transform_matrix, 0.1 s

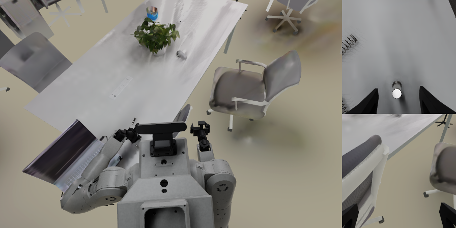R 443 -247 160, 94 0 -35, 1 -100 2, 90. L 418 210 77, 31 -43 -85, -80 -61 1, 46. Camera -122 -24 1362, 48 -2 -88, -7 -100 -2
right matrix: 0.347 0.007 0.938 0.443 0.020 -1.000 0.000 -0.247 0.938 0.019 -0.347 0.160; gripper: 0.090
left matrix: 0.519 -0.795 0.313 0.418 -0.669 -0.606 -0.431 0.210 0.532 0.014 -0.846 0.077; gripper: 0.046

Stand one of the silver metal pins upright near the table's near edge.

right matrix: 0.347 0.008 0.938 0.442 0.020 -1.000 0.001 -0.246 0.938 0.019 -0.347 0.157; gripper: 0.089
left matrix: 0.515 -0.793 0.325 0.420 -0.669 -0.609 -0.426 0.210 0.536 0.002 -0.844 0.078; gripper: 0.047
